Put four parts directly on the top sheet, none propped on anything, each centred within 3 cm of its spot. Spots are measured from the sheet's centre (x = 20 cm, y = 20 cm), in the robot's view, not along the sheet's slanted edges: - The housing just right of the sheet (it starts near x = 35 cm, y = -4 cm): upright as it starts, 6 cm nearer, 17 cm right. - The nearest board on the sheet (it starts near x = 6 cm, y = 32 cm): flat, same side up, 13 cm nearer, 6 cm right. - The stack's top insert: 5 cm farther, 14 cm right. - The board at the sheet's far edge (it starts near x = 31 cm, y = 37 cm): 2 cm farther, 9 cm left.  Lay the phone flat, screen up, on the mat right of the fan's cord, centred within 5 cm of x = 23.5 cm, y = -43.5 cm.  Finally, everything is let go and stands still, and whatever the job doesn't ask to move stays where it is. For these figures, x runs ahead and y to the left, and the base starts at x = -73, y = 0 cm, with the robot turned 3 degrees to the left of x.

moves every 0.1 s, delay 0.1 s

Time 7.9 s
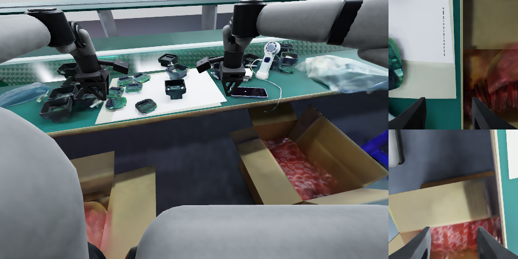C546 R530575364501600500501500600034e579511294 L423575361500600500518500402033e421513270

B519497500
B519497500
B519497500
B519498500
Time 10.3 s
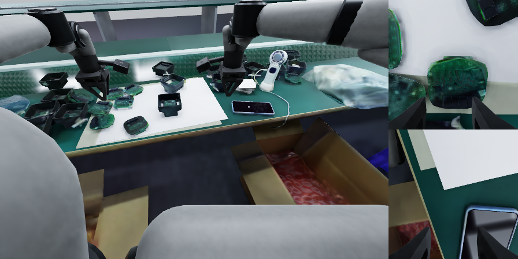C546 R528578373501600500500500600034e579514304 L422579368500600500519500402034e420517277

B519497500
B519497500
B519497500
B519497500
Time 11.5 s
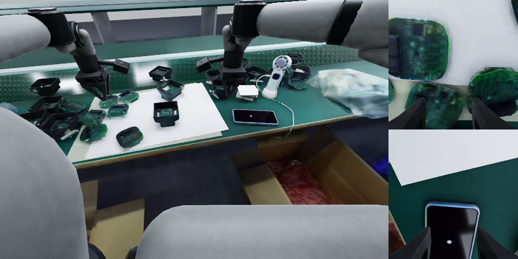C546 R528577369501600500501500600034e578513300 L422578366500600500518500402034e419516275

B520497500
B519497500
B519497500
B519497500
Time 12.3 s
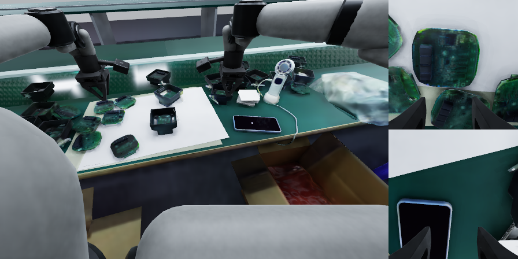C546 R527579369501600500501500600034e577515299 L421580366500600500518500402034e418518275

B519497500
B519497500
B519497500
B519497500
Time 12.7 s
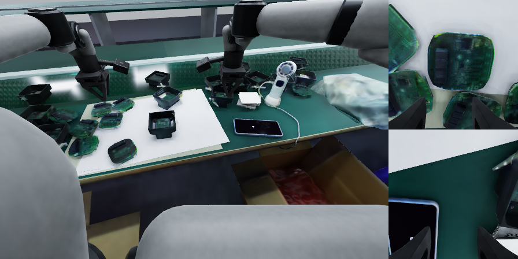C546 R529577370501600500501500600034e579512301 L423577366500600500518500402034e421515275

B519497500
B519497500
B519497500
B519497500
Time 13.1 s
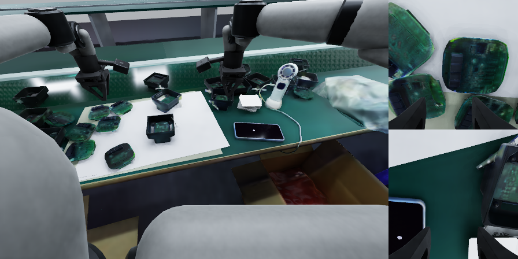C546 R528577370501600500500500600034e578513300 L422577365500600500518500402034e419516274

B519497500
B519497500
B519498500
B515498500
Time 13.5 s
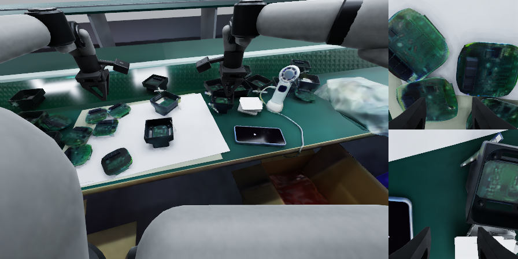C545 R534576370501600500501500600034e584511300 L428576366500600500518500402034e426514275

B510499500
B505499500
hold
hold
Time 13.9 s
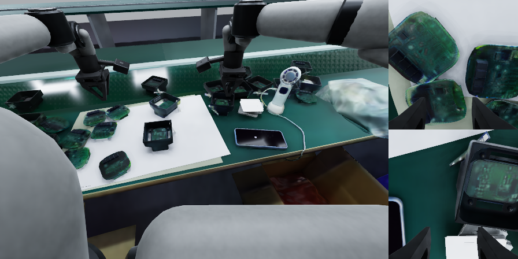C546 R529579367501600500501500600034e578516297 L423580363500600500518500402034e421518272

hold
R497512502500505500500
R494523504500510500500
R491531503499512500500
R490532502499512500500
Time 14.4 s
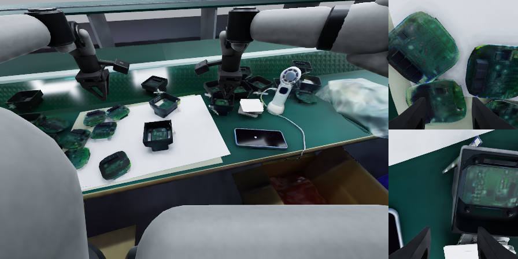C546 R527584368501600501509499600034e577518299 L423580363500600500518500402034e421518272

R494528501500507500500
R497525500
R501517500
R501512500
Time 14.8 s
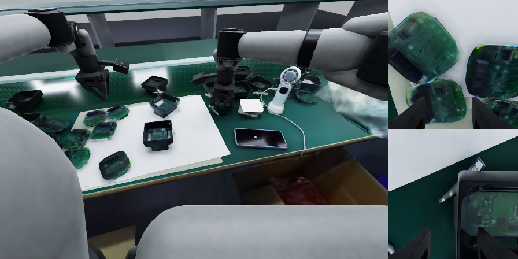C546 R525595368500600500517500599034e574525302 L423580363500600500518500402034e421518272

R500506501
R500504501
R501502501500501500492
R502501501500501500492
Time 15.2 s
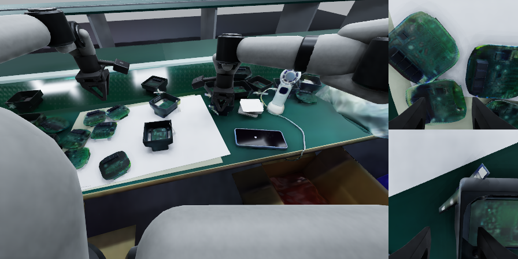C546 R525597368500600500517500599032e574526303 L423580363500600500518500402034e421518272

R502501501500500500485
R501501500500500500485
R502501500500501500487
R501500500500500500492
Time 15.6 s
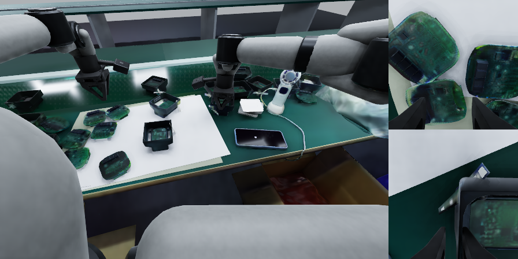C546 R525597368500600499517501599007e574527303 L423580363500600500518500402034e421518272

R500500500500500500494
hold
hold
hold
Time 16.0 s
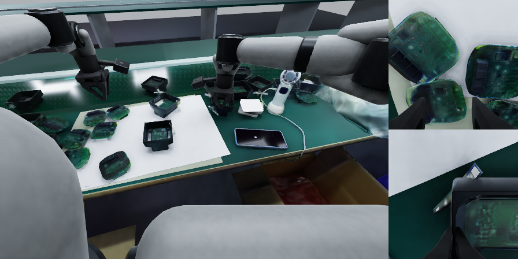C546 R525597368500600500517500599002e574526302 L423580363500600500518500402034e421518272

R500494500
R500488500
R500478501
R500471501
R500480501
R500492500
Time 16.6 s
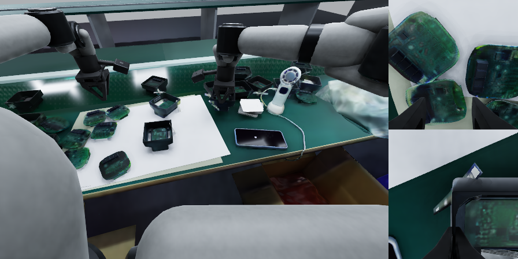C546 R525588369501600501517499599002e573522302 L423580363500600500518500402034e421518272

R500501497
R500501497
R500501498
hold
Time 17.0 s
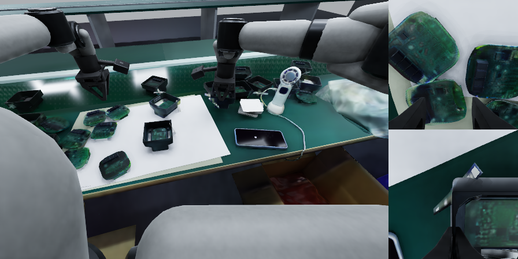C546 R525588369500600501517499599002e573521301 L423580363500600500518500402034e421518272

hold
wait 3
R495500486500498500499
R490500472500496500499
R487500466501495500499
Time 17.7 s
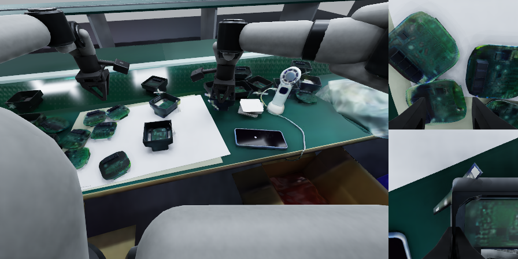C546 R523589364500600499515501599002e575521301 L423580363500600500518500402034e421518272

R494497481502497500499
R495498482502497499499
R493498476502497499499
R487498467501495500499
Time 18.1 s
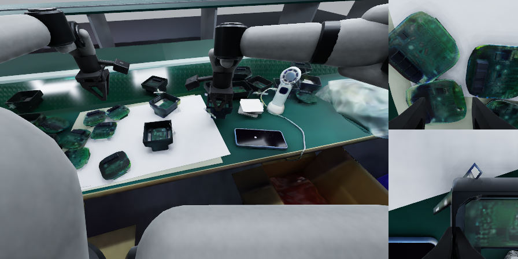C546 R520589353500600499509501600002e578521299 L423580363500600500518500402034e421518272

R492498480501496500499
R495499481501497500499
R493499475502497499499
R487500467501495500499
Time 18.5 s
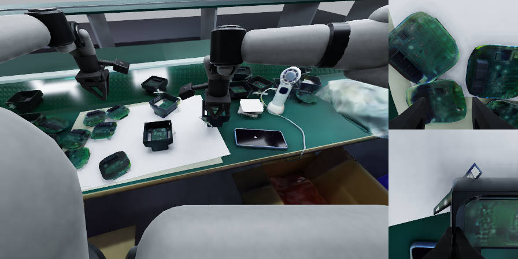C546 R516588341500600499503501600002e581520298 L423580363500600500518500402034e421518272

R491500479501496500499
R492501480501496500499e499496499
R490502475501494500499e498496499
R486501466501492500499
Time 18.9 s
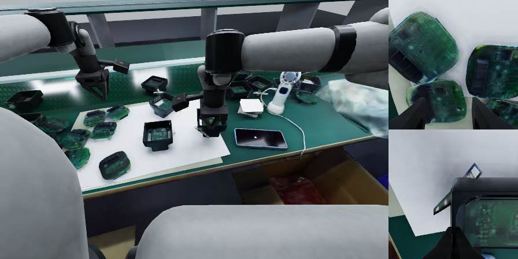C546 R511590329500600497495503600002e581521298 L423580363500600500518500402034e421518272

R491499482502496500499
R493510486
R493520486
R492519487e495514506
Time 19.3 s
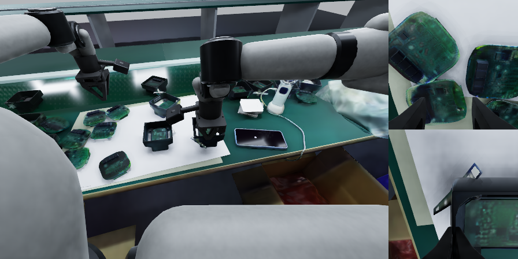C546 R509593322501600499493501600002e580523299 L423580363500600500518500402034e421518272

R495512495e496503502
R497503504
R498502504
R498501502502499500527
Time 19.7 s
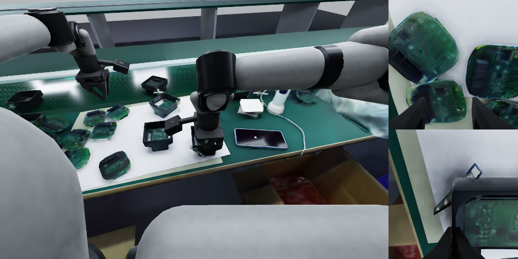C546 R508596320501600498492502600002e579526300 L423580363500600500518500402034e421518272

R498501502501499500527
R497500502501499501520
R497500503
R497500503
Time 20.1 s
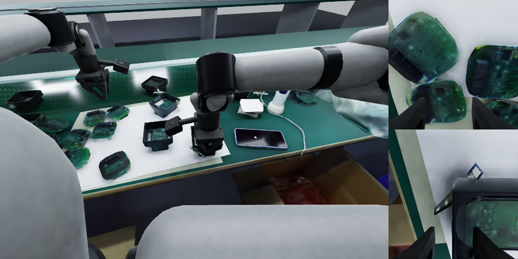C546 R508597320501600498492502600028e579526300 L423580363500600500518500402034e421518272

R498500502
hold
R499492501
R499484501
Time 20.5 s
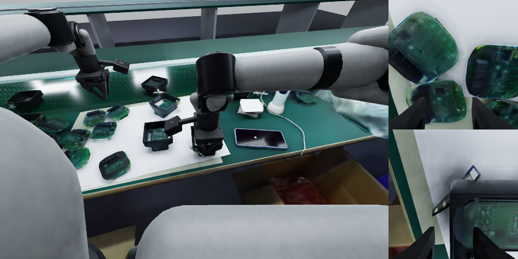C546 R508597320501600499491501600028e579523299 L423580363500600500518500402034e421518272

R500469501e497465490
R500460498e497455485
R503472505503501499500
R503490503
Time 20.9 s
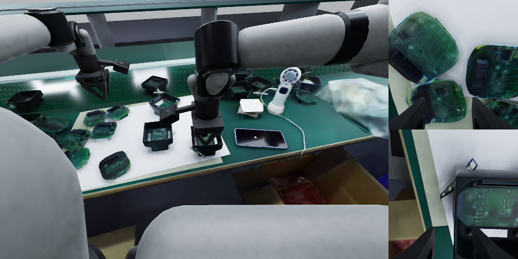C546 R507583321500600502490498599028e578515297 L423580363500600500518500402034e421518272

R503503496
R503501498
R502501498
R502501498
R502500498
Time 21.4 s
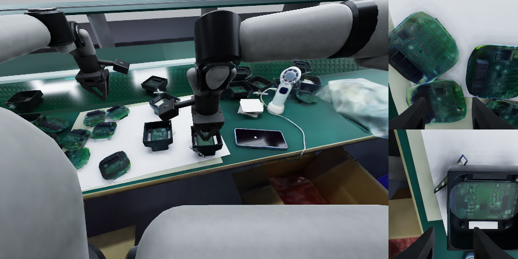C546 R507584321500600501490499600028e578513296 L423580363500600500518500402034e421518272

hold
hold
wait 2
R510497509499496500500
R520494519499492500500
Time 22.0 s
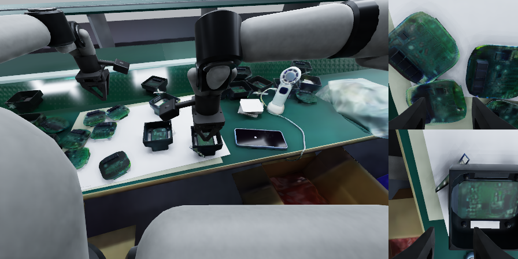C546 R508584320500600499489501599028e579512295 L423580363500600500518500402034e421518272

R523491527503487500510
R518493522503483500510
R518497517501481499511
R520497520501482500507
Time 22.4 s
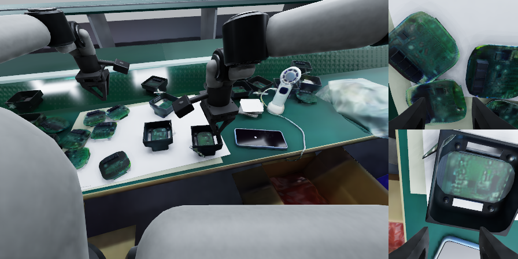C546 R515583328500600499465501594039e585504286 L423580363500600500518500402034e421518272

R522497523501482500510
R523499523501482500507
R524500523501482500510
R525501522500481499507
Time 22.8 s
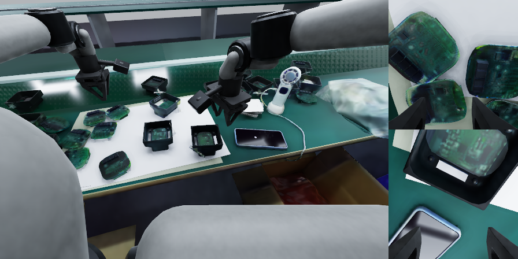C546 R524582336500600500440500580051e591504282 L423580363500600500518500402034e421518272

R525501522500481499510
R523499523501482500507
R524500522500482500510
R524501522500481500507
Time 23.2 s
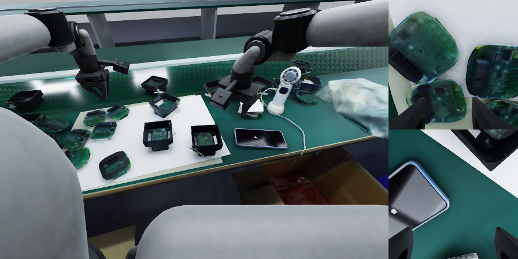C546 R532582344500600500422500563061e594507282 L423580363500600500518500402034e421518272

R524502522500481500510
R524502521500481499507
R522502521500481499510
R519503519500481500507
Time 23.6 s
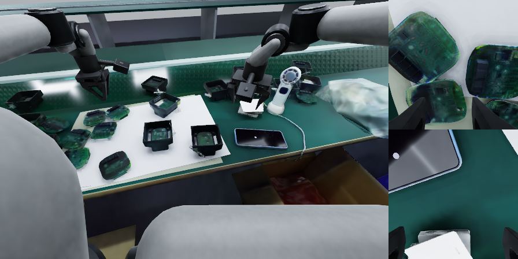C546 R542581353500600500408500540073e596512284 L423580363500600500518500402034e421518272

R515504517500480500510
R515505515500480499507
R512505513499480499510
R510505512499480499507
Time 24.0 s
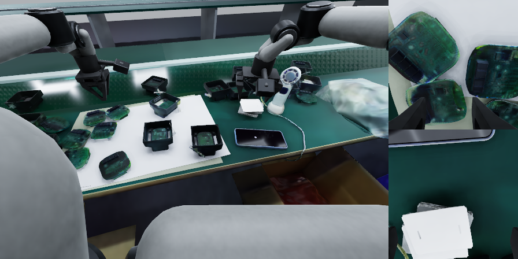C546 R551582360500600500400500509086e593518291 L423580363500600500518500402034e420518272

R504504507500489500500e486502511
R502507505500496500500e490499505
R503505506
R502504507
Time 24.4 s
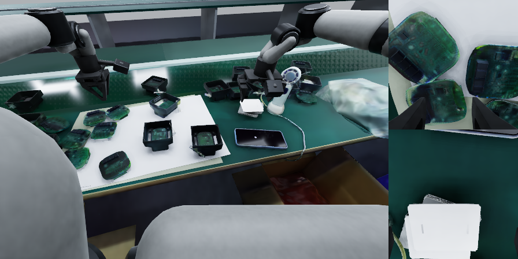C546 R553584363501600500400501500089e589520294 L423580363500600500518500402034e420518272

R502507504
R501508503
R500505504
R500504503
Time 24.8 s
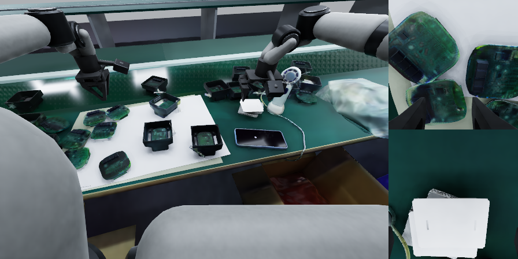C546 R555586365501600500400501500089e589522295 L423580363500600500518500402034e420518272

R501504503
R501504503
R500504502
R498502501
